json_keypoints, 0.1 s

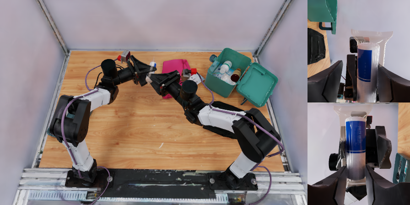R 364 46 262, 76 65 2, 1 2 -100, 28. L 401 40 251, 44 -90 0, -1 -1 100, 53. Camera -170 18 979, 50 2 -87, 2 -100 -1
{"right": {"points": [272.8, -32.7, 259.2, 363.4, 45.1, 285.7, 364.0, 46.0, 238.1]}, "left": {"points": [348.1, 147.5, 250.8, 400.3, 39.4, 287.1, 401.1, 39.9, 214.3]}}

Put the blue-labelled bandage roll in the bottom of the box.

{"right": {"points": [271.2, -34.2, 255.3, 361.8, 44.2, 267.0, 361.9, 44.5, 247.0]}, "left": {"points": [347.9, 152.4, 252.3, 401.3, 45.0, 289.2, 401.8, 45.1, 216.0]}}
